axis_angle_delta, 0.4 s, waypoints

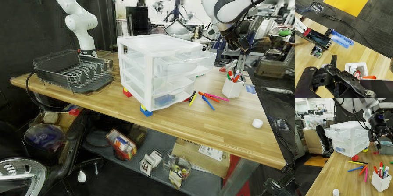R 628 -249 253, -28 -65 -70, -92 39 1, 83. Camera 183 525 443, 75 -39 -54, -45 -89 1

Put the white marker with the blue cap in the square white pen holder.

position: 0.1 0.2 0.0; rotation: 0.04 -1.00 -0.07 0.7
